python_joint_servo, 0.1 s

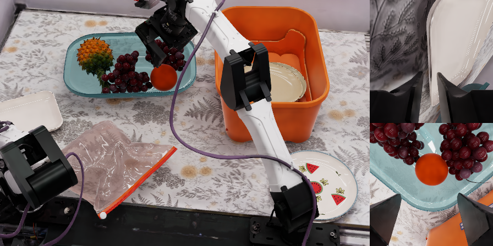R joints 37 141 149 -68 -10 -15, 428 45 154, 28 42 -86, 82 -57 -1, 87. L joints 46 43 8 -13 8 -76, 188 416 23, 54 37 -76, 67 36 65, 20. Camera -694 -139 1145, 66 8 -74, 12 -99 0
right.servo_j([0.650, 2.467, 2.606, -1.190, -0.171, -0.262])
right.gripper.move(0.087)
left.servo_j([0.799, 0.758, 0.132, -0.235, 0.134, -1.330])
left.gripper.move(0.020)

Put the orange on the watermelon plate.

right.servo_j([0.652, 2.466, 2.579, -1.176, -0.156, -0.259])
right.gripper.move(0.088)
left.servo_j([0.798, 0.766, 0.133, -0.253, 0.131, -1.331])
